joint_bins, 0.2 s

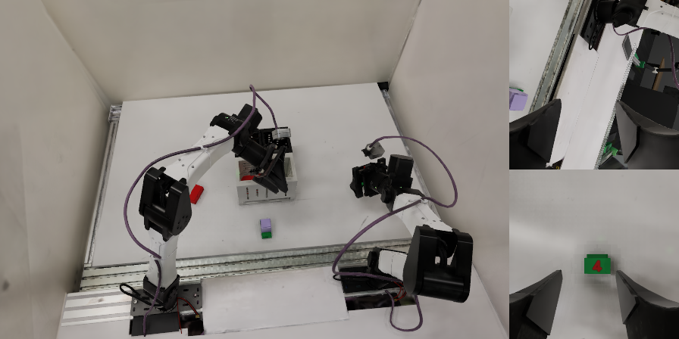R joints -16 66 27 -4 -23 -21, 292 -328 64, 74 21 -64, 26 -96 -1, 58. L joints -37 116 106 -67 59 -2, 226 -44 206, -42 -75 -51, -44 -32 84, 62. Camera -184 49 966, 53 -3 -85, -10 -100 -2

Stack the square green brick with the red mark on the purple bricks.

126 130 127 132 127 129 175 128 128 128 128 128 128 187
